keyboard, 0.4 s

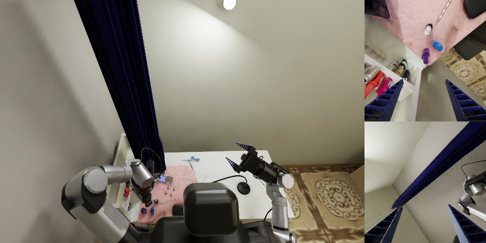R 238 747 490, -83 -38 40, -55 60 -58, 84. L -229 1012 347, -9 99 -6, 71 2 -70, 79. Camera 1184, -1 73 68, 100 1 0

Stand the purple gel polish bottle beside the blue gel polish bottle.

esc
